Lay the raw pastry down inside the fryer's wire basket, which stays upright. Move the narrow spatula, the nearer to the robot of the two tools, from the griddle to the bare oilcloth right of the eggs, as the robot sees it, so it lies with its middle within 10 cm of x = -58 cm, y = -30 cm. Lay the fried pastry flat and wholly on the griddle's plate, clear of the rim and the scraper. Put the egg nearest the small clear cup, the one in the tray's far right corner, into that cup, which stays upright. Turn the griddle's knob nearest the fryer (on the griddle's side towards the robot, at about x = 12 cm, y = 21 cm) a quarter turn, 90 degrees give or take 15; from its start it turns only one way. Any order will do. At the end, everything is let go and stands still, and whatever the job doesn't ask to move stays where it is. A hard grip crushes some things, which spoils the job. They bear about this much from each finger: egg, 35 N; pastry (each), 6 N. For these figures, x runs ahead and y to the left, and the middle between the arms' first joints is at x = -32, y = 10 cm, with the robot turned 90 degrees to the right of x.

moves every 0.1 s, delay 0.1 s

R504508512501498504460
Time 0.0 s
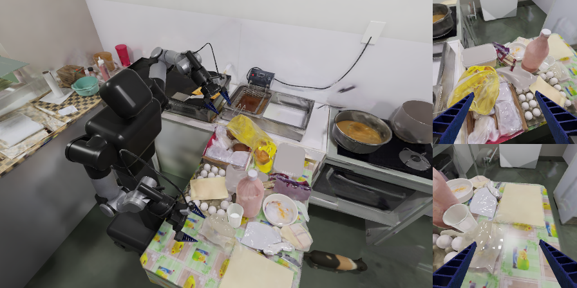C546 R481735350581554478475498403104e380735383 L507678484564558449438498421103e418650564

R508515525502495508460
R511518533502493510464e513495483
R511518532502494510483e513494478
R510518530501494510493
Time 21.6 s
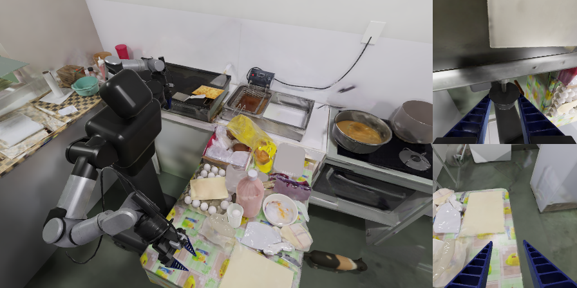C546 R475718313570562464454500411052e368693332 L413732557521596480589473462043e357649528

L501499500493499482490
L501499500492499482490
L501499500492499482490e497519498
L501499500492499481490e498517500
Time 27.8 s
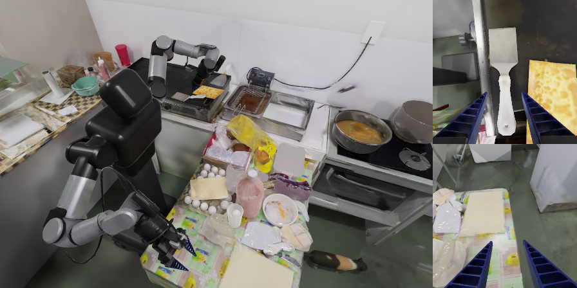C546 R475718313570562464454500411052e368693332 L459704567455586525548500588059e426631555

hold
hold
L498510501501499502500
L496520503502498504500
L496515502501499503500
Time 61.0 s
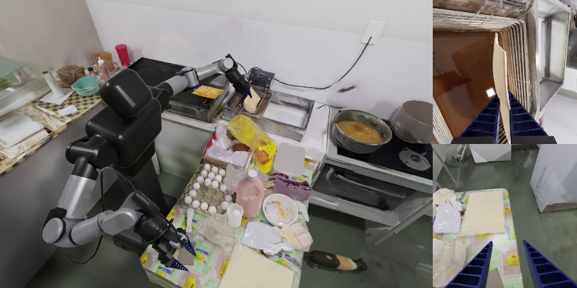C546 R475718313570562464454500411052e368693332 L556724575567572482562433458015e456674554

L501505500
L500503500
hold
hold
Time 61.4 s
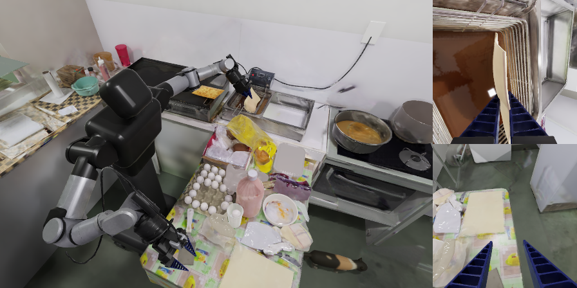C546 R475718313570562464454500411052e368693332 L556726575566574483563434458015e458674553

hold
hold
L500502499502495506535
L499504499503490512535
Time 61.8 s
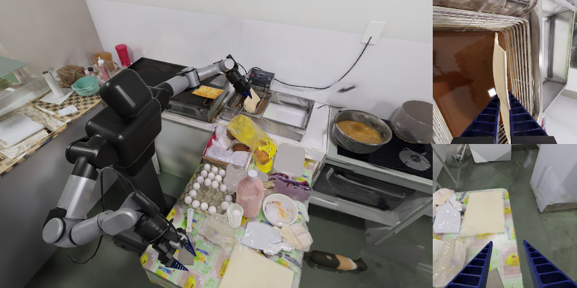C546 R475718313570562464454500411052e368693332 L556726575564575484565436459021e458674552

L498506500507492514523
L495510502510494514505
L492511503512496514500
L490511503513498514500
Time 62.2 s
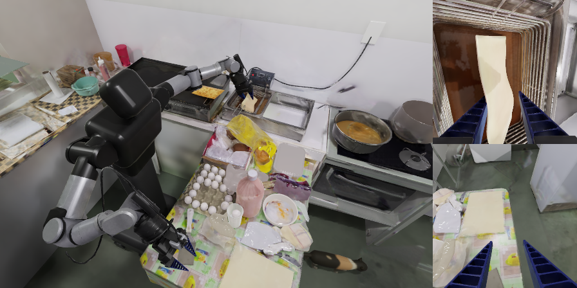C546 R475718313570562464454500411052e368693332 L554730576549587500580454462049e463671549

L491510503513498514500
L491510503514498513500
L494495502511498509500
L495483501508500506500
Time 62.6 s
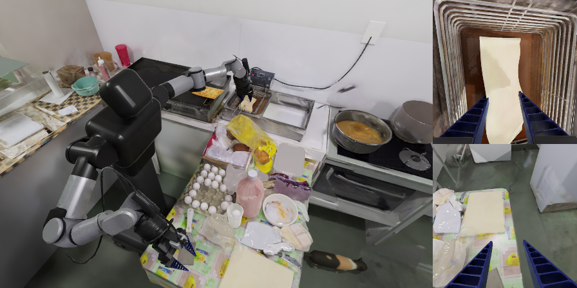C546 R475718313570562464454500411052e368693332 L550733578532593518588478458049e468669544

L500466500503500500500
L502456500500500496500
L503455500498500495500
L502460499498500496500
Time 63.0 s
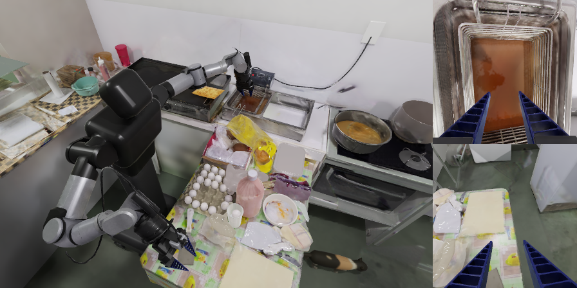C546 R475718313570562464454500411052e368693332 L550720578532592522588479458049e468664544

L501477500499500497500
L500492501
hold
hold
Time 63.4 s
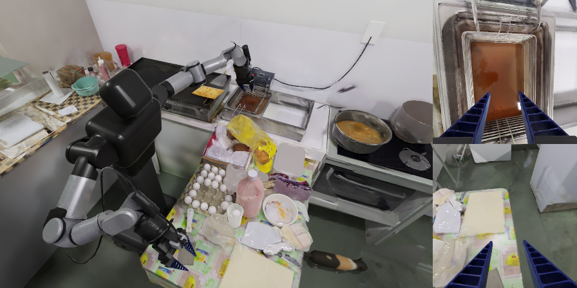C546 R475718313570562464454500411052e368693332 L550712577535591520587476458049e467661544

hold
hold
L491497501505502504540
L482495501511504508540
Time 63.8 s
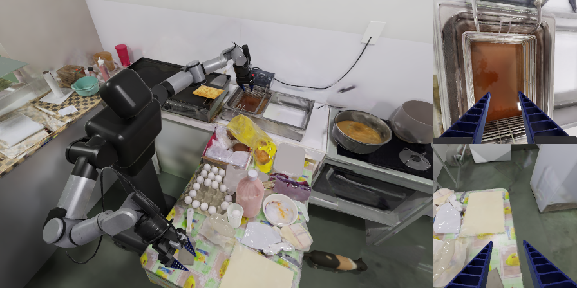C546 R475718313570562464454500411052e368693332 L550711577535591521587477457055e467660545

L476494501515505510537
L474495500516506511518
L473495500516507511507
L472495500516507511500
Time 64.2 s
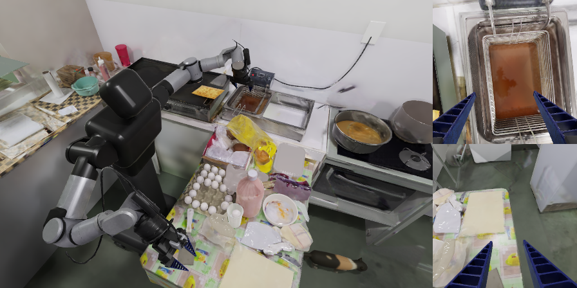C546 R475718313570562464454500411052e368693332 L540708578525590537586497449098e462658549

L470495500516507510500
L469496499516507510500
L467496500516507510500
L465497500515507510500
